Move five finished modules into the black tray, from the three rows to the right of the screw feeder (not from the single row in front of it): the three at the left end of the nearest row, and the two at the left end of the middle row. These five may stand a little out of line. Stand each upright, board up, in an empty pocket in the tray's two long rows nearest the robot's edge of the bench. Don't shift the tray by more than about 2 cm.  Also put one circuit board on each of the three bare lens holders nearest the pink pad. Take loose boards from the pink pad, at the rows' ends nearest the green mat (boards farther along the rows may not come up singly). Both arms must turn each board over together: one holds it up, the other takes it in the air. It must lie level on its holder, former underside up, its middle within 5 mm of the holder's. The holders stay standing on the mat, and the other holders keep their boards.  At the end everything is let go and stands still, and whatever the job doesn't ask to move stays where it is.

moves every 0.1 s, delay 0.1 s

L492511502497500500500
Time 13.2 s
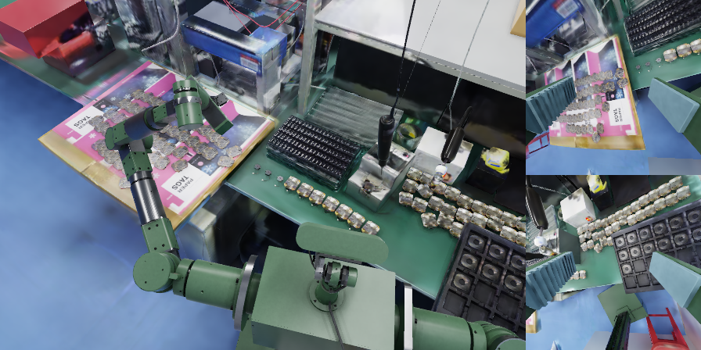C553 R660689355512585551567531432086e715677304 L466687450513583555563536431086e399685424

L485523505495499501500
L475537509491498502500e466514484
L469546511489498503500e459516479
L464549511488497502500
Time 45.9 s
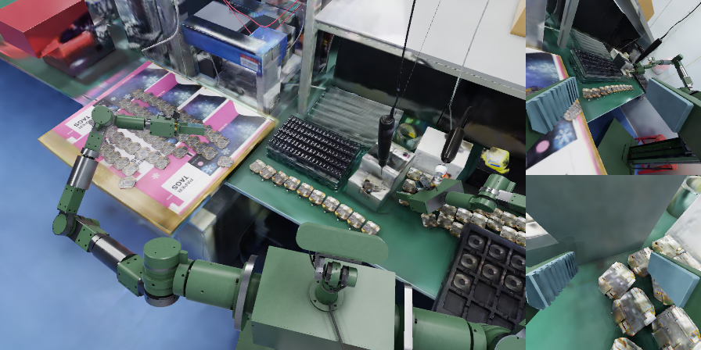C553 R623760436464568564586498550081e701667339 L449715463596525510524440424080e357731383

R504512503
R501508500
R500502500
hold
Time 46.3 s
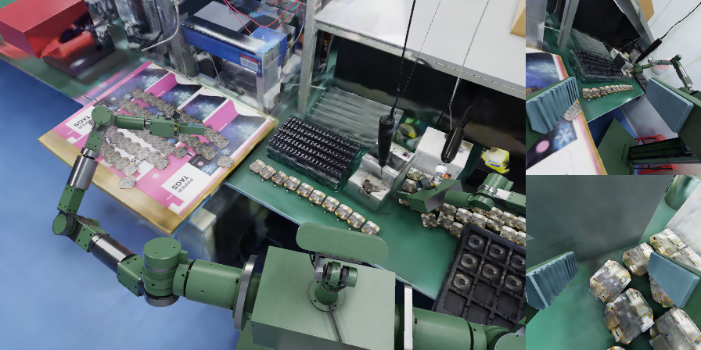C553 R625763437465569563587499549081e701670341 L449715463596525510524440424080e357731383

hold
R499506498500500500489
R499512496499498500489
R500514496500498500486
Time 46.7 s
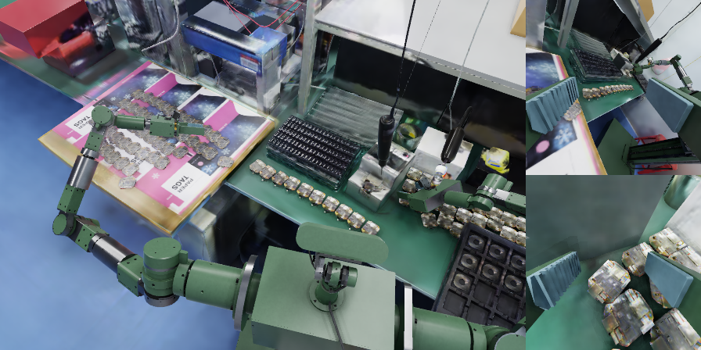C553 R625765437465569563587499549073e701670341 L449715463596525510524440424080e357731383

R499514496500499501489
R499513497
R500512499
R501508500500500500494
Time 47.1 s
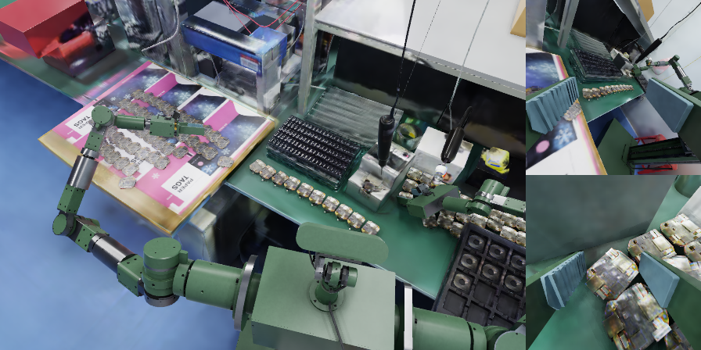C553 R624770435463569562586500551061e702673342 L449715463596525510524440424080e357731383

R501503500500500500495
R500500500500500500483
R500499500500500500484
R500500500500500500489
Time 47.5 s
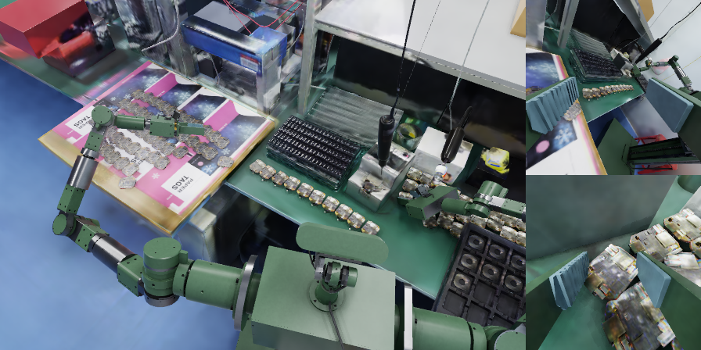C553 R624772435463569562586500551053e702675343 L449715463596525510524440424080e357731383

R500500501500500500489
R500500500500500500489
R500486498501499499490
R500471496501498499490
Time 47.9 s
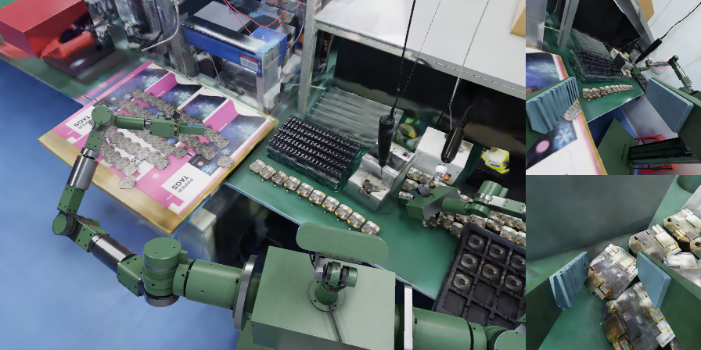C553 R625771435464569562586500551053e702674341 L449715463596525510524440424080e357731383

R501471479510488494490
R502478462518478490490e520496454
R504484454520475489490e515488453
R504484454519476490490
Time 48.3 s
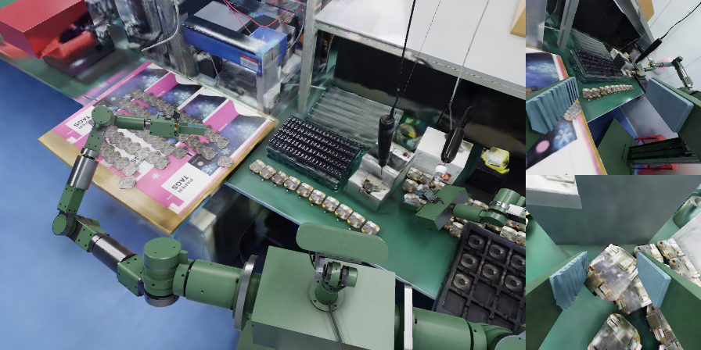C553 R625761424456562564571480568053e704666331 L449715463596525510524440424080e357731383

R505486450515473490490
R506487448512470490490e453427502
R509492445504467490490
R510498445496467491490
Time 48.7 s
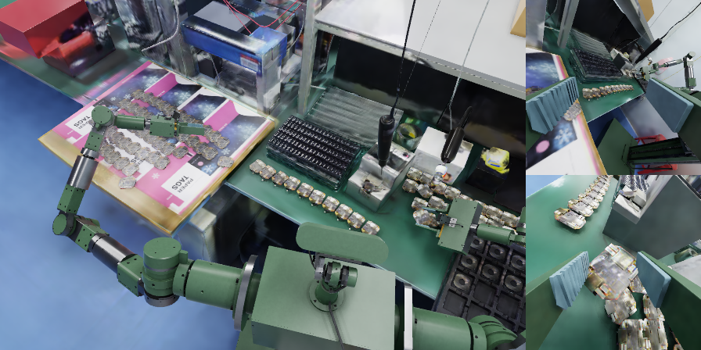C553 R626756402438557553534458584053e692643326 L449715463596525510524440424080e357731383

R510500446493467491490
R511502446491467491490e463480521
R511502446490467491490
R511502446489468491490
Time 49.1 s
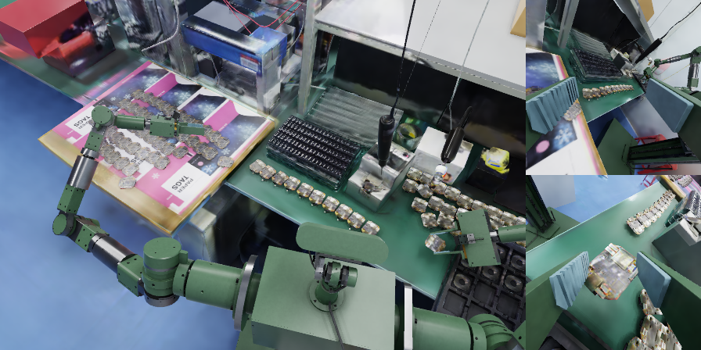C553 R629755379428568513485466593053e674630335 L449715463596525510524440424080e357731383

R511502446489468492490
R511502447490468492490
R511502448490468492490
R511501449490468492490e468497518
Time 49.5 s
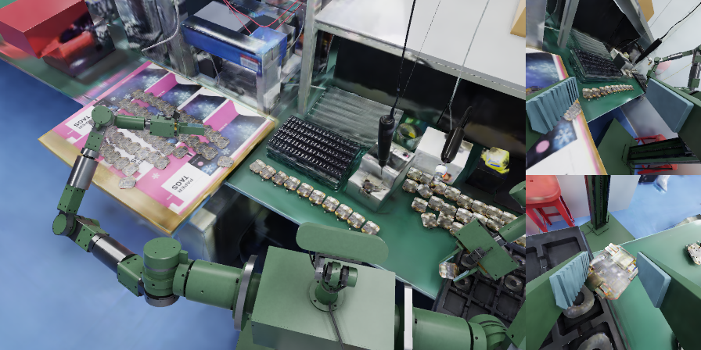C553 R634756356441576470440484579053e660627344 L449715463596525510524440424080e357731383

R509502460492476494490e477499513
R506504472494483496490
R503508486497491497490
R501510495499497499490
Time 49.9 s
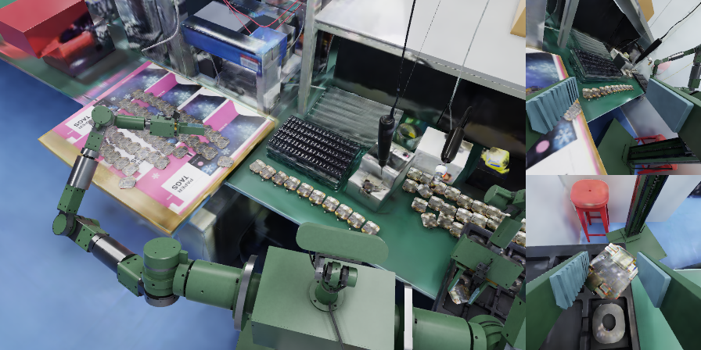C553 R637758341461575447418497557053e650626350 L449715463596525510524440424080e357731383

R501506499
hold
hold
hold
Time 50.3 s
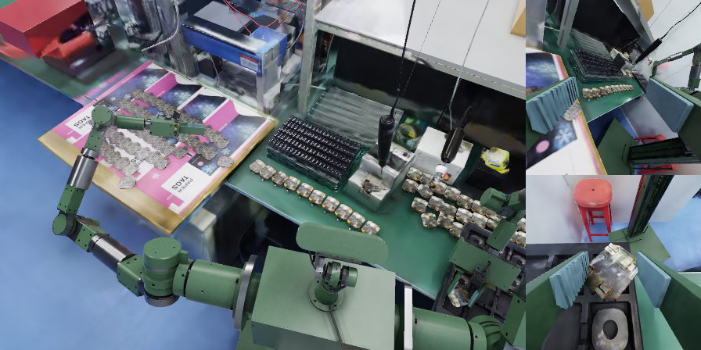C553 R637760340462575446417498555053e650628353 L449715463596525510524440424080e357731383

R500509497501501501490
R501518494502502502490
R501517495
R501513498
R500507499500500501514
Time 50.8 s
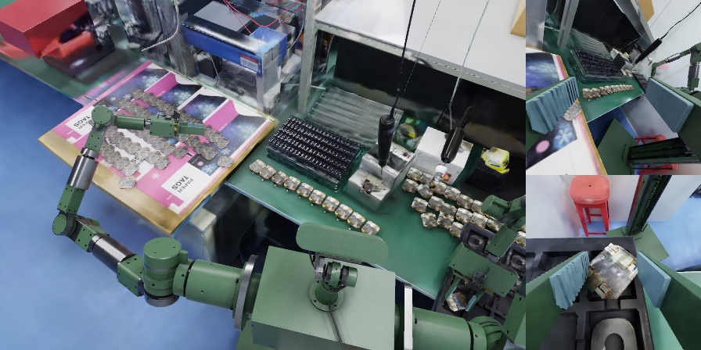C553 R638766339460575448418496557053e654631354 L449715463596525510524440424080e357731383

R500502500500500501511
hold
hold
hold
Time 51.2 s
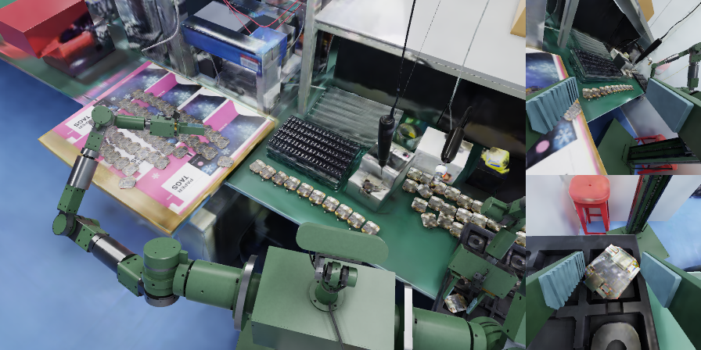C553 R638767338459575448418495557063e655632355 L449715463596525510524440424080e357731383

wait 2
R499487505500502500500
R499475509500505500500
R498479534500517500500
R497487556499527501500
R497493563499531502500e525510496
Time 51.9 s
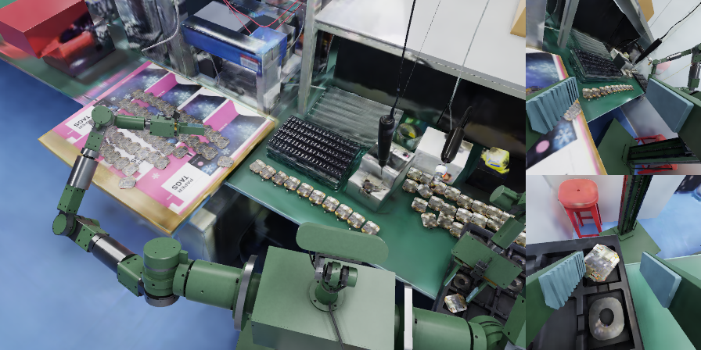C553 R637759348450574455429495570063e656629351 L449715463596525510524440424080e357731383

R497494563499531502500e525511497
R497497564499530502505
R497500565499530502505
R497502564499530502506
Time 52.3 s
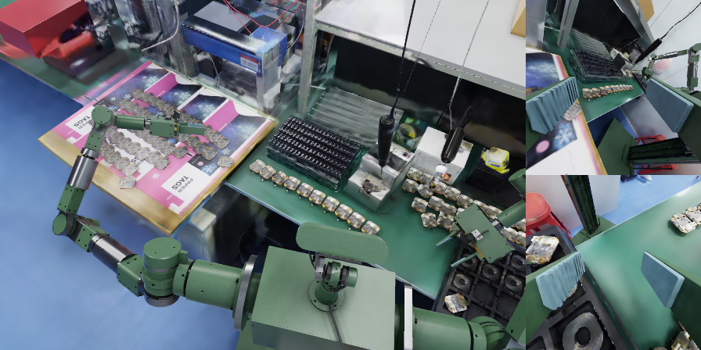C553 R636757376433572481468495594067e664634351 L449715463596525510524440424080e357731383

R497502564499529502505
R497503564499529502507
R497503565499529502505e507509504
R498503562498528501506e505507504
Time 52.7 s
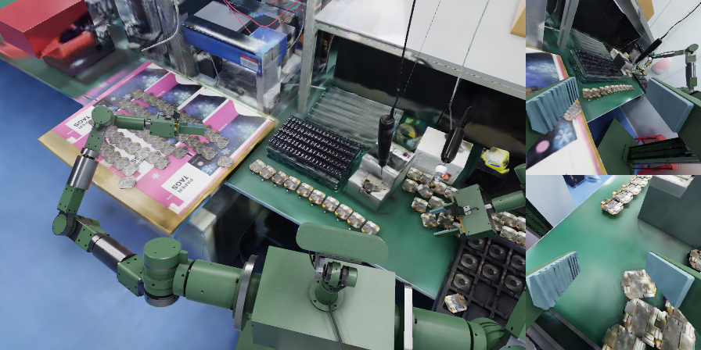C553 R635758404429570510512497599076e666638354 L449715463596525510524440424080e357731383

R498502561499527501500
R498503545500520501500
R498505530500514501500
R499508515499507501500
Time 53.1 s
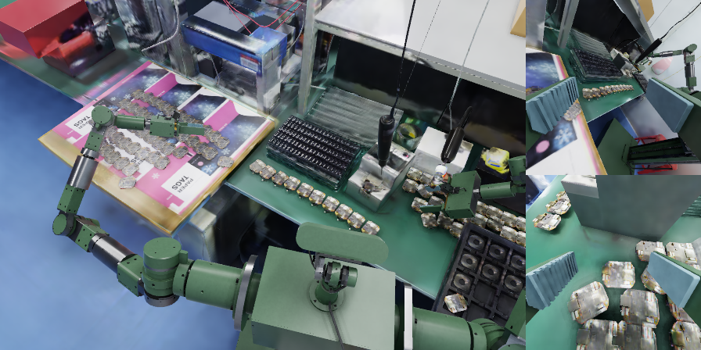C553 R634759426436569533545498589081e666640356 L449715463596525510524440424080e357731383

R500511505
R500507501
hold
hold
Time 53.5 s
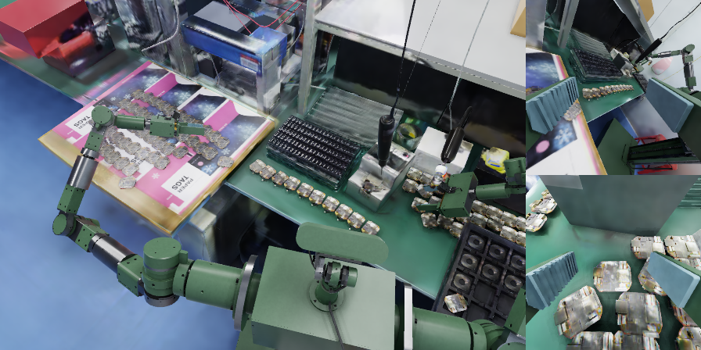C553 R634763428437569535548500588081e667643358 L449715463596525510524440424080e357731383

hold
R500506500501501500488
R500512500501501500488
R499515500500501500484
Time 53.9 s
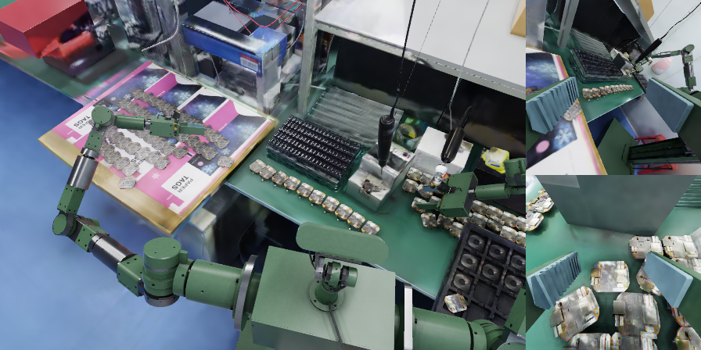C553 R634764429437569536549499587073e667643359 L449715463596525510524440424080e357731383

R499515501500501500487
R500514500500500500495
R500513499
R499508500500500500477
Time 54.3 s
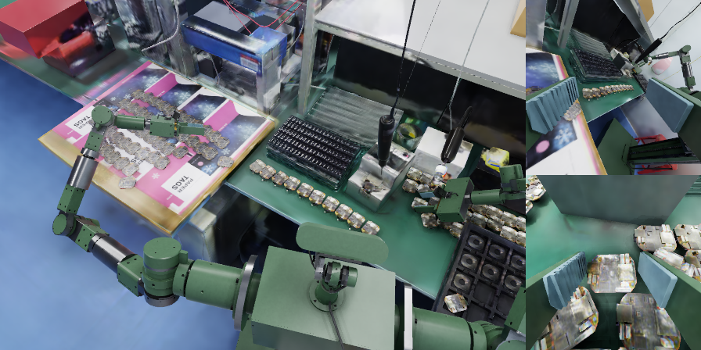C553 R634770428437569536549499587059e669647361 L449715463596525510524440424080e357731383

R500503500500500500477
R500500500500500500487
R500500500500500500487
R500500500500500500487
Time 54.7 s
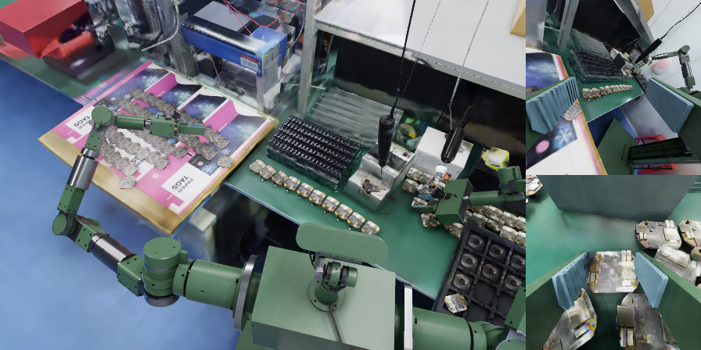C553 R634771428437569536549499587050e670648361 L449715463596525510524440424080e357731383

R501486498
R501472496
R509469476
R516473455501501499490
R520478446e523474446
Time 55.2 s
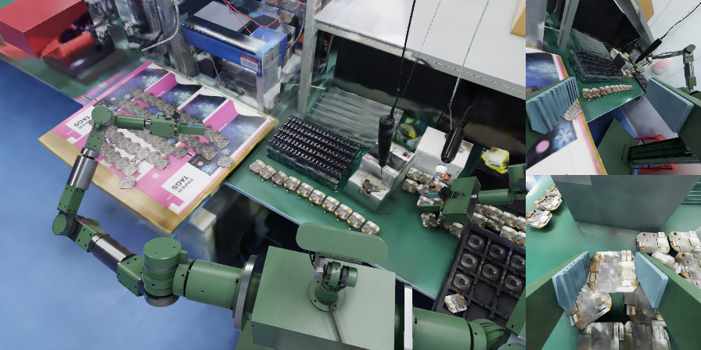C553 R636762421437569536549499587050e670640353 L449715463596525510524440424080e357731383

R520482444502501499490e525479443
R521489443502502499490
R521494442
R521497441502502500490
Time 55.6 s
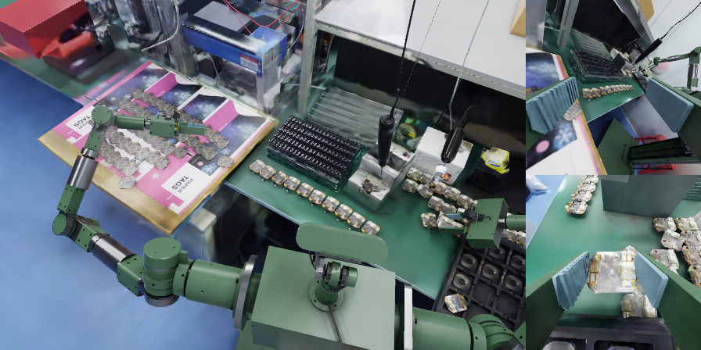C553 R645756397439569539551497586050e679632330 L449715463596525510524440424080e357731383

R521499441502502499490e521496440
R521499442502502499490
R520498442502502499490
R520498443502502500490
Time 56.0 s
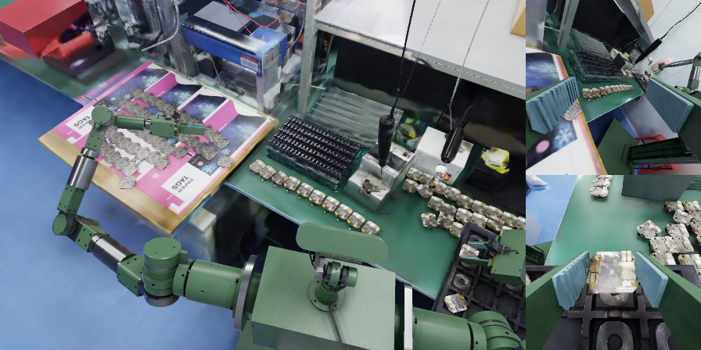C553 R654756372441569542553494585050e686630307 L449715463596525510524440424080e357731383

R519499444502502500490
R514501458
R510503472
R505507486501501499490
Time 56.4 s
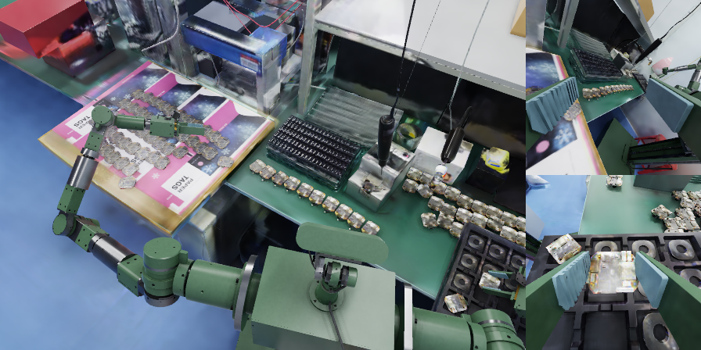C553 R661756351442569544555492583050e687629290 L449715463596525510524440424080e357731383

R502510495
R500506499
hold
hold
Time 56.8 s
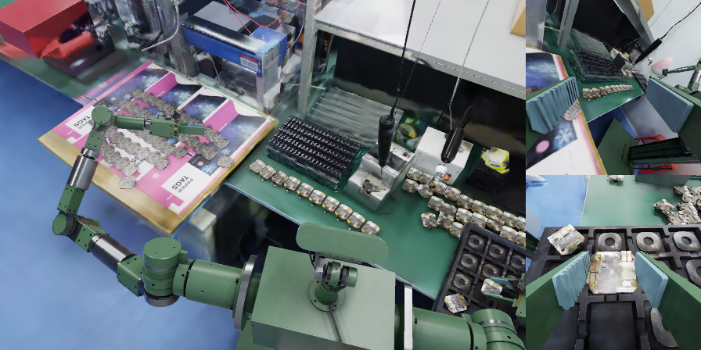C553 R662758349443569545555491583050e689631287 L449715463596525510524440424080e357731383

hold
R499507500499499500490
R498515500499498500490
R498515500
R499512500
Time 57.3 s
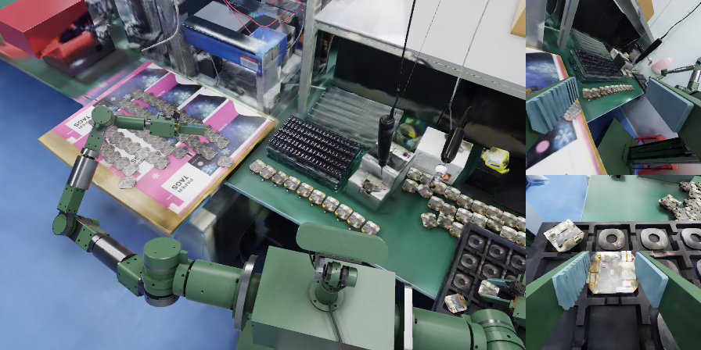C553 R661762349443569544554492584050e691633289 L449715463596525510524440424080e357731383

R500506500500500500514
R500502499500500500511
hold
hold
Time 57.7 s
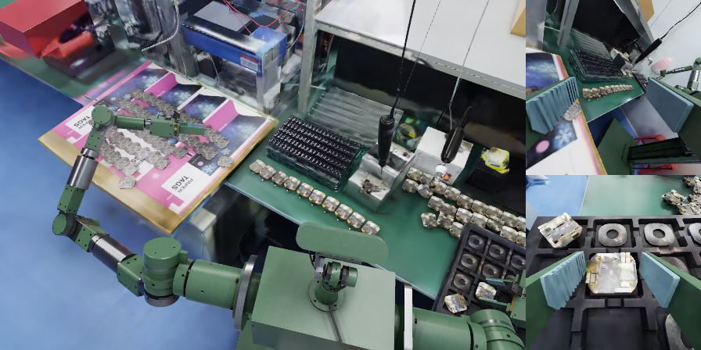C553 R661764349442569544554492584061e693635289 L449715463596525510524440424080e357731383

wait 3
R498488506
R497475511499501500500
R490481534499504501500
R484493554500507501500
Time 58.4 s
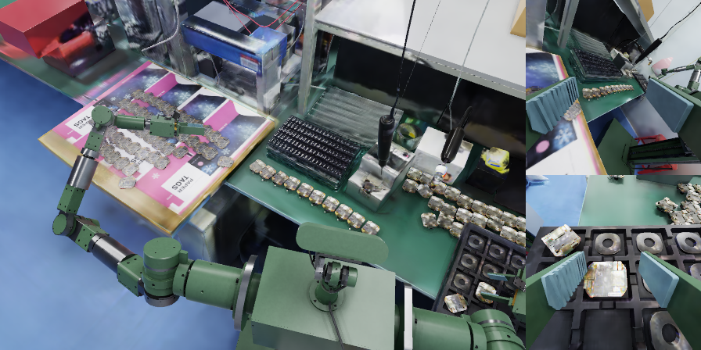C553 R660759353443570544555492583061e689631292 L449715463596525510524440424080e357731383

R481497560499507501500
R481497561499507501500
R481499562499507501500
R481500561499508501500
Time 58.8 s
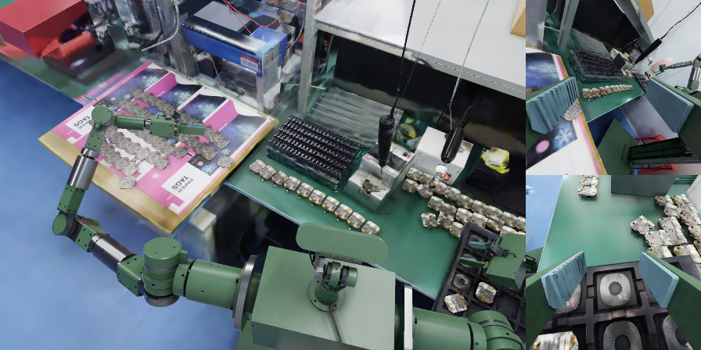C553 R652757379447569550564494577061e688631306 L449715463596525510524440424080e357731383

R481501561499507501500
R480502561499507501500
R480503561499507501500e491510543
R480503561499507502500e489511544
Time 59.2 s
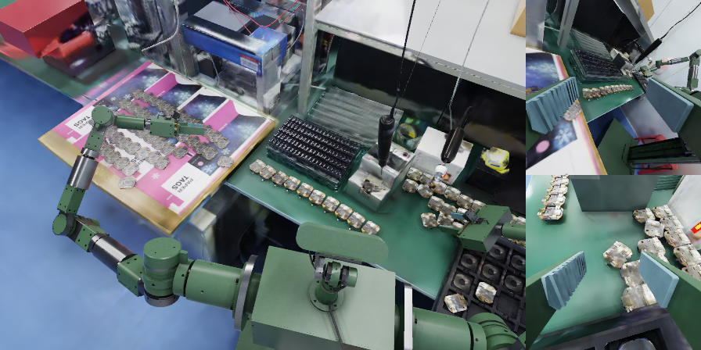C553 R645757405452569555572496569061e684634325 L449715463596525510524440424080e357731383

R481504561499507501500
R481504561498507501500
R480504560499507501500
R480504559499507501500e472511542
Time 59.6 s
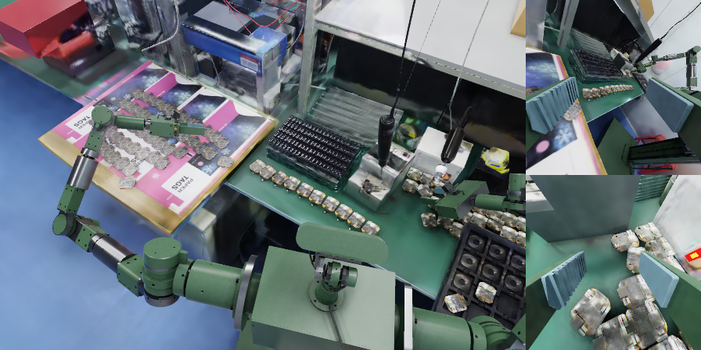C553 R637758431457569559580498560061e676637343 L449715463596525510524440424080e357731383

R485505543499505501500
R489506529500502500500
R495509515
R498511506
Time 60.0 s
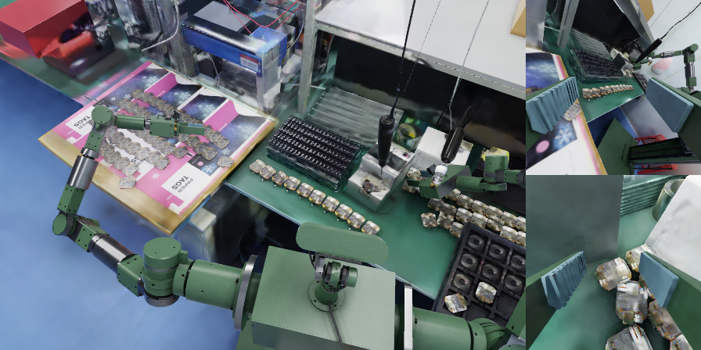C553 R632760448460569561583499555061e668641355 L449715463596525510524440424080e357731383

R499507501
R500503500
hold
hold
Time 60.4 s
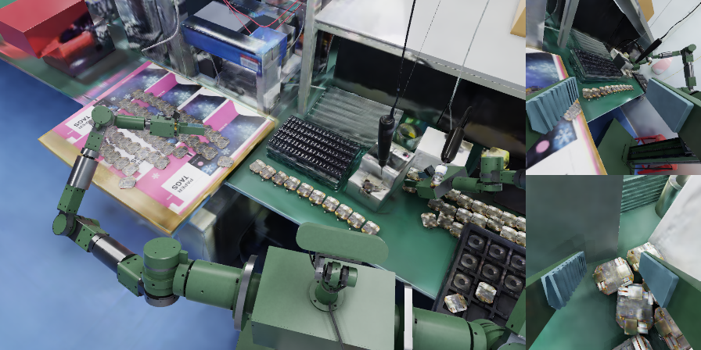C553 R631763449460569561583500555061e669644357 L449715463596525510524440424080e357731383

hold
R500511500
R501522500
R501523499
R500518499e508515506
R500509500499500500495e501506504
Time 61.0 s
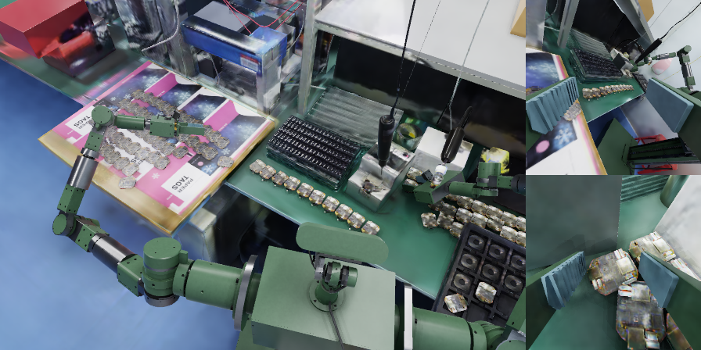C553 R632770449460569561583499555061e674650359 L449715463596525510524440424080e357731383

R501503501499500500495
R501500501500500500483
R500500500500500500484
R500500500500500500487
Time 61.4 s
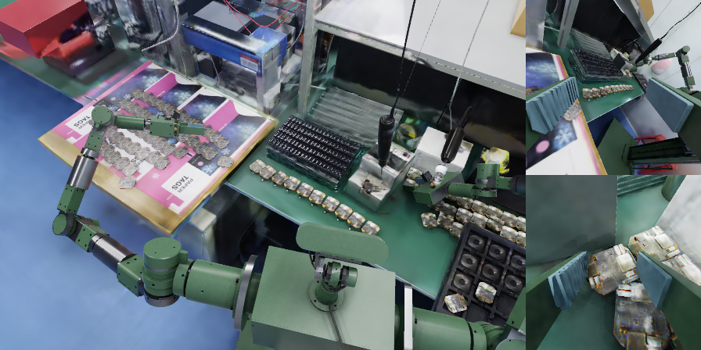C553 R632771449460569560584500555054e674651360 L449715463596525510524440424080e357731383

R500500500500500500487
R500500500500500500487
R501486497
R501471495500499500490
R504468473500492499490
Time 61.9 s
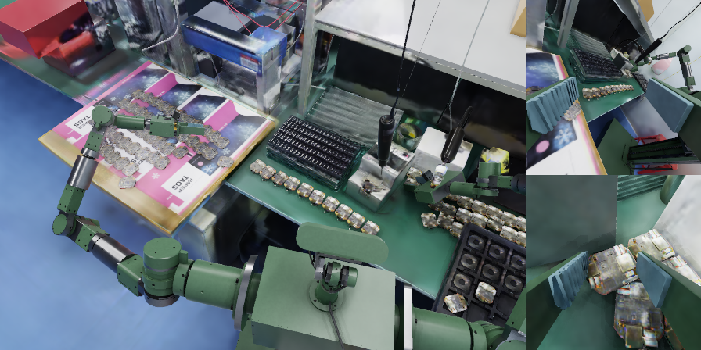C553 R632767448460569560584500555054e673648358 L449715463596525510524440424080e357731383

R508473449500485499490
R512479439501482499490
R511483438501480499490
R512491436500477499490
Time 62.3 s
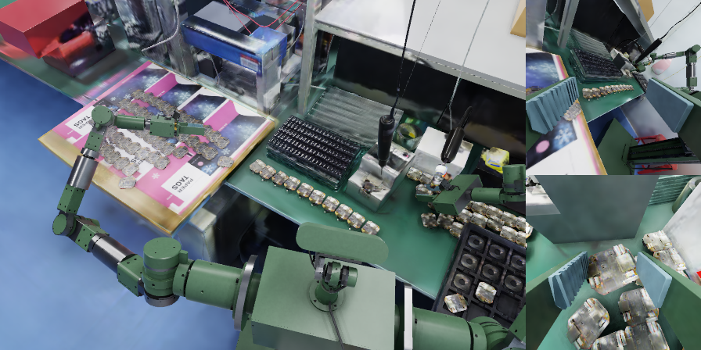C553 R635757428449570550569499572054e673637346 L449715463596525510524440424080e357731383

R512496435501475498490
R512500434501474498490e519499473
R511500435500474499490e518501476
R512500435500473499490
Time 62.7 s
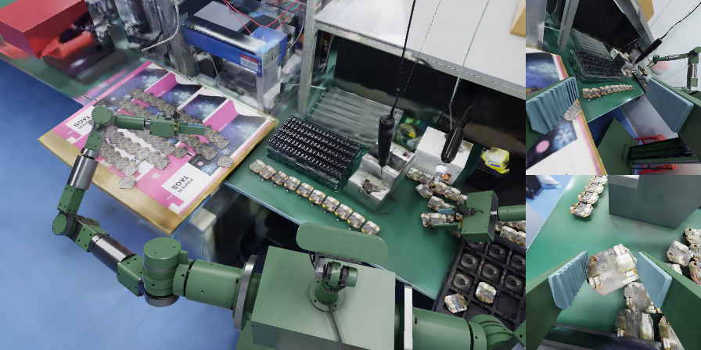C553 R639756400435571528537497593054e679634334 L449715463596525510524440424080e357731383

R512501435500473499490
R512501434500474499490
R512500434500474499490
R512500434500474498490
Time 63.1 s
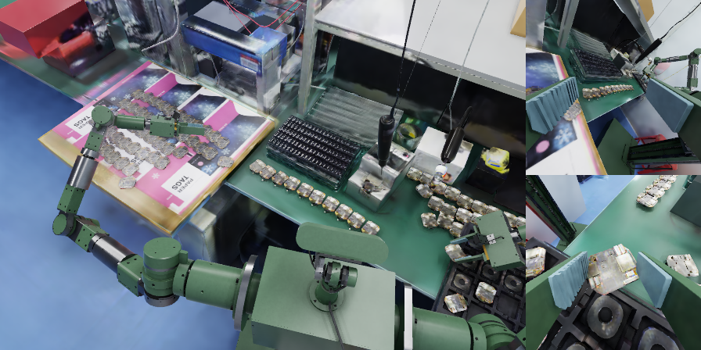C553 R644756371430572501497496600054e683633327 L449715463596525510524440424080e357731383

R512501435500474498490
R512501436500474499490e502495483
R512500437500474499490e501495483
R509502452500480499490
